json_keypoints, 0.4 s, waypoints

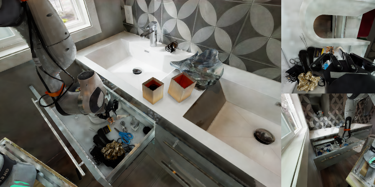R 454 -87 -217, 13 -3 -99, 95 -27 14, 34. Camera 118 -495 448, 61 36 -71, 46 -89 -6
{"arm": {"points": [438.1, -83.4, -97.8, 428.3, -80.0, -220.4, 480.0, -94.8, -212.9]}}

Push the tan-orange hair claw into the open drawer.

{"arm": {"points": [438.5, -82.9, -100.9, 428.7, -79.6, -223.5, 480.1, -94.3, -216.1]}}
